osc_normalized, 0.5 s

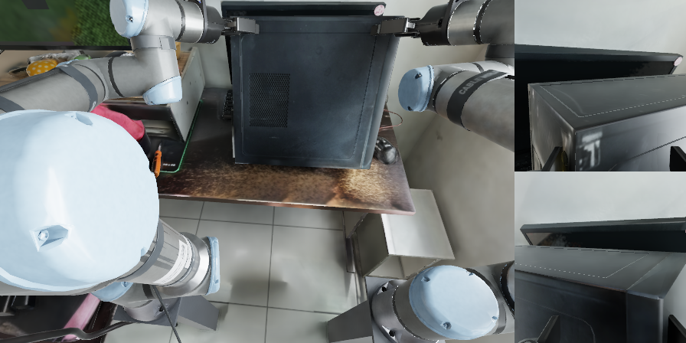R 565 -236 415, 71 55 -45, 46 -84 -29, 88. L 566 112 415, 71 -54 -44, -46 -84 29, 88. Camera -111 -1 748, 57 9 -82, 10 -99 -4

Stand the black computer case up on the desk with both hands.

[-0.166, -0.003, 0.000, -0.001, -0.065, -0.002, -1.00, -0.164, 0.004, 0.001, 0.003, -0.062, 0.002, -1.00]
